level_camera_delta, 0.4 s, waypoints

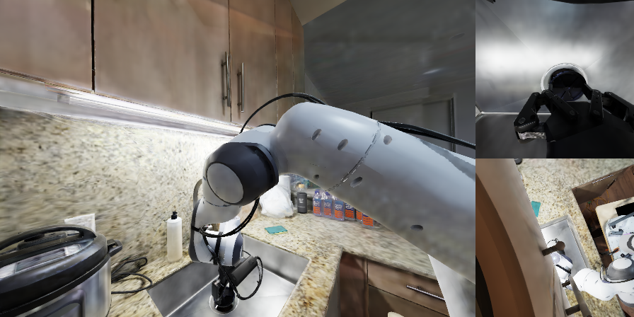R -67 568 631, -12 99 4, -61 -4 -79, 74. Camera 587, 0 -1 100, 100 2 0

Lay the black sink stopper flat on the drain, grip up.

R498501506500502499460
